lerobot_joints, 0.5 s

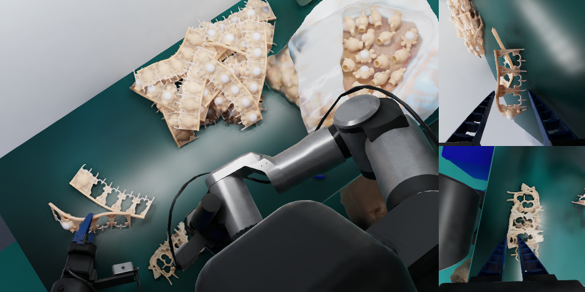R joints -44 -35 79 -99 -48 55 -115, 204 7 23, -7 34 -94, 98 22 0, 23. L joints -9 50 -48 -85 -172 6 -24, 376 191 47, 65 -53 -55, -36 43 -83, 69. Camera 139 7 1182, 19 -14 -97, -58 -81 0
{"right_j1.pos": -43.7, "right_j2.pos": -34.5, "right_j3.pos": 79.0, "right_j4.pos": -99.4, "right_j5.pos": -48.0, "right_j6.pos": 55.3, "right_j7.pos": -115.0, "right_grip.pos": 23, "left_j1.pos": -8.8, "left_j2.pos": 49.8, "left_j3.pos": -48.4, "left_j4.pos": -85.1, "left_j5.pos": -172.5, "left_j6.pos": 6.1, "left_j7.pos": -24.1, "left_grip.pos": 68}

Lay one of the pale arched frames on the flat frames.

{"right_j1.pos": -43.5, "right_j2.pos": -34.5, "right_j3.pos": 79.0, "right_j4.pos": -99.4, "right_j5.pos": -47.9, "right_j6.pos": 55.1, "right_j7.pos": -115.2, "right_grip.pos": 36, "left_j1.pos": -10.0, "left_j2.pos": 50.6, "left_j3.pos": -50.0, "left_j4.pos": -84.8, "left_j5.pos": -166.1, "left_j6.pos": 7.1, "left_j7.pos": -19.2, "left_grip.pos": 15}
